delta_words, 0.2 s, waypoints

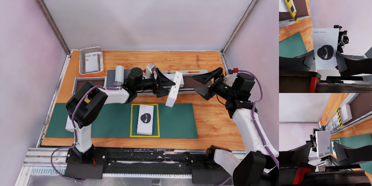R 261 627 421, -54 31 78, 33 93 -15, 85. L 145 662 417, 98 8 17, 7 -100 2, 79. Camera 855, -2 86 51, 100 2 0

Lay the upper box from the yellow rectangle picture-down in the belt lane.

R left 13 up 5 away 8 tipaway 2 tipleft 3 open 1 L left 1 up 8 near 4 cw 2 tipright 3 close 12
